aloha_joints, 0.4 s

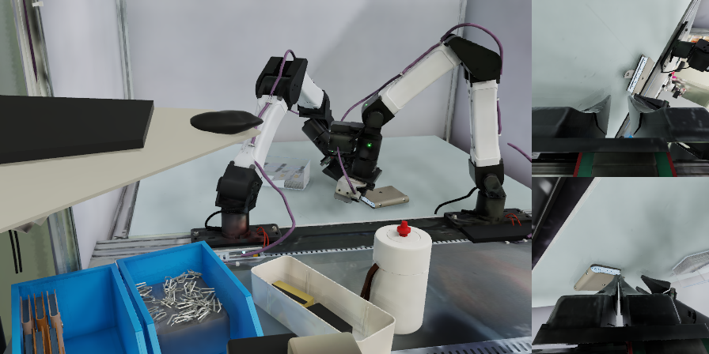R joints 73 100 58 -42 14 -71, 159 -42 32, 26 1 -97, 58 80 17, 0. L joints -36 136 104 -57 47 7, 265 -37 36, -43 -60 -68, -50 -47 73, 31. Camera -1033 393 534, 93 -14 -35, -15 -99 0
[-0.630, 2.374, 1.807, -1.002, 0.822, 0.127, 0.38, 1.273, 1.750, 1.007, -0.739, 0.241, -1.236, 0.00]

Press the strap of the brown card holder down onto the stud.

[-0.627, 2.359, 1.808, -1.004, 0.844, 0.131, 0.36, 1.266, 1.716, 1.035, -0.796, 0.234, -1.246, 0.00]
